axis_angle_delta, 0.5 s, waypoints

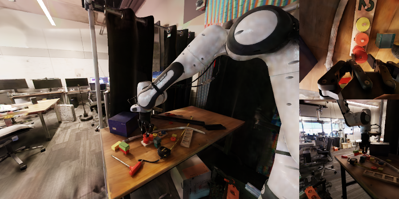R 589 92 72, 0 1 -100, -100 2 0, 35. Camera 135 471 457, 71 -66 -24, -69 -72 -3

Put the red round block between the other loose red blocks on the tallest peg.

position: -0.1 -0.1 -1.3; rotation: -0.17 -0.99 0.02 0.1; gripper: 0.0
